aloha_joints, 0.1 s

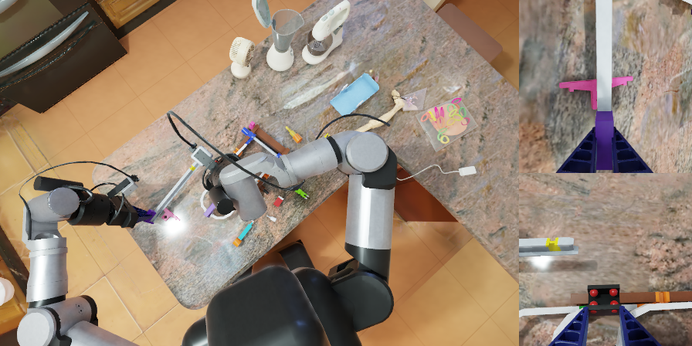R joints -97 -54 74 -118 -65 74 -23, 429 -37 140, 53 19 -83, 43 -90 6, 27. L joints -70 63 -55 -63 112 94 135, 392 237 77, -24 -45 -86, -82 -37 43, 14. Camera 223 -84 960, 15 -7 -99, -43 -90 0
[-1.229, 1.095, -0.966, -1.097, 1.960, 1.637, 2.359, 0.13, -1.686, -0.938, 1.287, -2.066, -1.139, 1.298, -0.395, 0.26]

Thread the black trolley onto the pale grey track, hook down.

[-1.241, 1.102, -0.993, -1.101, 1.972, 1.626, 2.360, 0.00, -1.654, -0.927, 1.284, -2.066, -1.107, 1.298, -0.392, 0.00]
